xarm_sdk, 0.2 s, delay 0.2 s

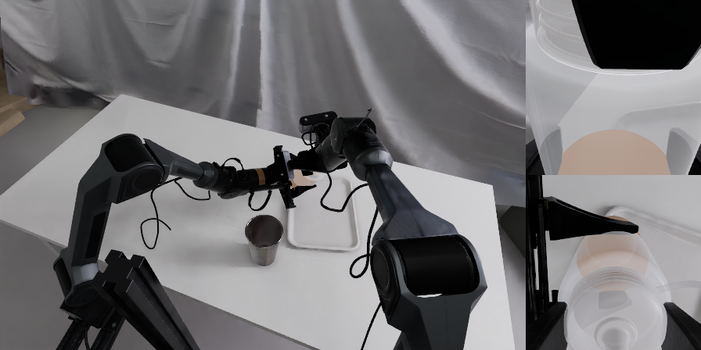R 410 -69 211, 40 28 -87, 59 -81 1, 52. L 449 -47 132, 66 -72 -24, -72 -49 -49, 62. Camera -108 -143 748, 62 25 -75, 37 -93 0
right.set_servo_cartesian([410.5, -68.5, 211.4, 179.2, -29.5, 36.5])
right.set_gripper_position(443)
left.set_servo_cartesian([449.1, -46.5, 132.3, -116.5, -57.1, -114.8])
left.set_gripper_position(531)

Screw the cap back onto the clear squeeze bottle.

right.set_servo_cartesian([410.7, -68.4, 205.5, 199.5, -21.3, -7.8])
right.set_gripper_position(94)
left.set_servo_cartesian([448.5, -47.5, 133.7, -115.6, -57.1, -115.8])
left.set_gripper_position(188)
